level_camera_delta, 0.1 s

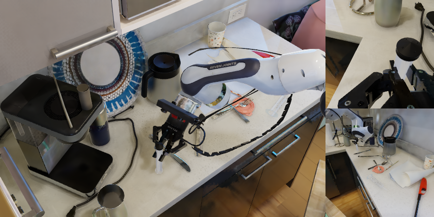R -11 1010 741, -48 57 -66, -81 0 59, 21. Camera 1100, 0 72 69, 100 0 0

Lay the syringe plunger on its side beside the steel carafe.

R501497500500500500479
